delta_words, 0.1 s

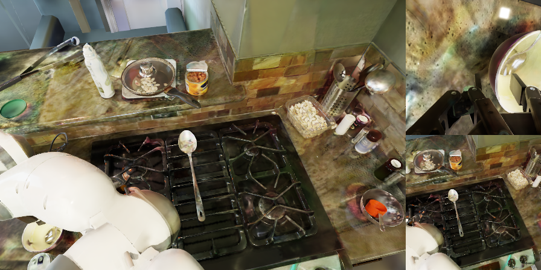R -497 757 235, 11 94 -33, 33 -35 -88, 40. Camera 814, 0 81 59, 100 0 0

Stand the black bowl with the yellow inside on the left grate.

R right 2 down 4 away 1 tipaway 0 open 1
